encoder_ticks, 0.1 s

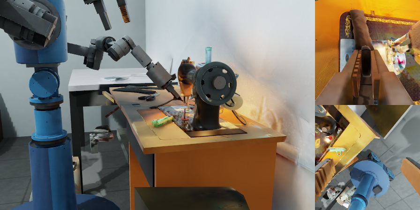R joints 63 5 -114 -61 -126 -94, 229 -493 318, 31 6 -95, -67 -69 -26, 68. L joints 13 111 -53 -41 63 -86, 511 -55 53, 63 -24 -74, -7 -96 26, 9. Camera 149 -1224 269, 23 95 -21, 97 -24 0
2768,2100,749,1358,609,981,68,2196,3311,1449,1585,2764,1074,9

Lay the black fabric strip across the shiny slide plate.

2768,2100,749,1358,609,981,68,2225,3311,1482,1599,2721,1080,0
